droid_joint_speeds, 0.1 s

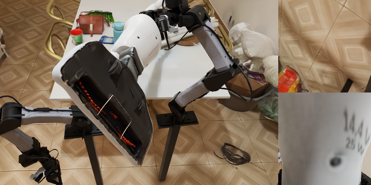R joints 47 61 103 -59 -66 -81, -1 1 517, -41 91 -11, 33 26 91, 61. L joints 101 158 54 -3 -32 -15, -120 405 -247, -45 -36 -82, 80 24 -55, 94. Camera -647 102 907, 68 -13 -72, -16 -99 3

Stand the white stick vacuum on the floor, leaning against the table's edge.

[0.01, 0.06, -0.12, -0.07, 0.14, 0.13, 0.79, 0.00, 0.00, 0.00, 0.00, 0.00, 0.00, 0.00]
